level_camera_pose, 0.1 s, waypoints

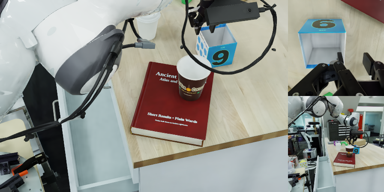R 175 732 835, -7 98 19, -97 -3 -23, 40. Camera 871, 0 78 63, 100 0 0
R544683459493598519403497477040

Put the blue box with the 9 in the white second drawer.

R545687461496599517403500477039
